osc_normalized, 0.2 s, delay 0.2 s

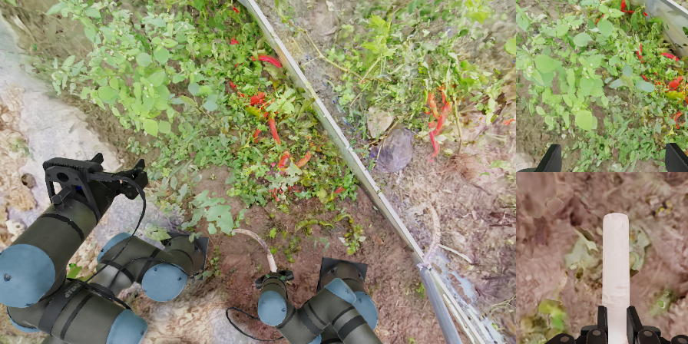R -5 -48 39, -14 -7 -99, -44 90 0, 19. L 372 357 451, 49 1 -87, 2 -100 0, 87. Camera 461 53 1092, -11 2 -99, 16 -99 -3

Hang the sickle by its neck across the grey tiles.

[0.041, -0.002, 0.020, -0.020, -0.015, -0.035, 0.99, 0.000, 0.000, 0.000, 0.000, 0.000, 0.000, -0.99]
